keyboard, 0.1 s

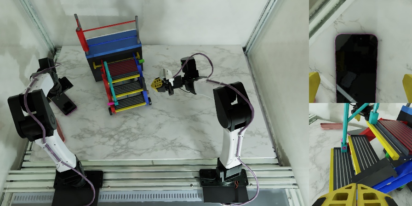R -1 798 552, -97 23 -3, -8 -19 98, 0. L -470 876 560, -27 92 29, 70 -2 71, 91. Camera 946, 0 87 50, 100 -1 0

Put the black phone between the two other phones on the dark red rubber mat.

L> a1 f7 s1 k1
